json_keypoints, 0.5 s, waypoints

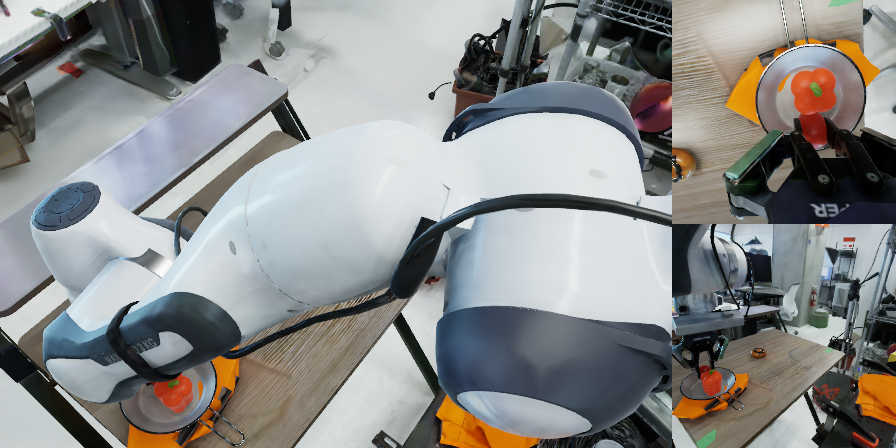R 664 254 61, -2 0 -100, 14 99 0, 32. Camera 233 384 830, 40 -50 -77, -78 -63 0
{"arm": {"points": [667.0, 253.9, 180.9, 660.5, 227.8, 61.0, 668.0, 279.8, 60.8]}}

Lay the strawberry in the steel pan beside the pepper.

{"arm": {"points": [670.2, 256.7, 166.9, 668.4, 243.8, 47.0, 672.0, 268.2, 46.8]}}
